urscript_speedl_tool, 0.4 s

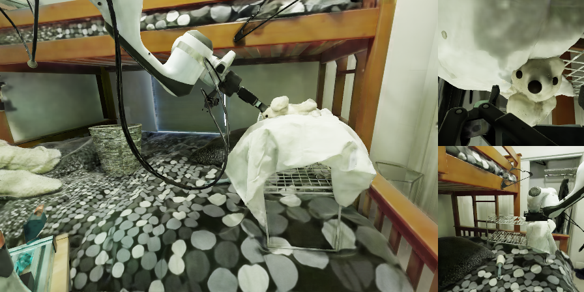R 147 96 717, 80 59 -10, 8 5 100, 84. Camera 514, -1 29 96, 100 4 0

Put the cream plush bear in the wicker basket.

speedl(in_tool([0.005, 0.000, 0.028, 0.00, 0.00, 0.00]), a=5)
rq_move(1)
